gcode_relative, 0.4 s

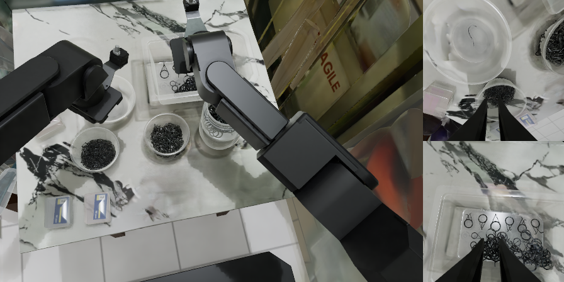R 627 -32 113, 55 1 -84, 4 -100 1, 19. L 523 177 98, -2 1 -100, -68 -73 1, 13. Camera 215 79 718, 32 -17 -93, -21 -97 10

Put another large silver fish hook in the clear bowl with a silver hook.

T1 G91 G1 X0.0 Y0.0 Z0.0 A0.0 B0.0 C0.0 S17.8
T2 G91 G1 X42.9 Y-13.6 Z-22.5 A-0.4 B0.1 C-0.4 S8.9
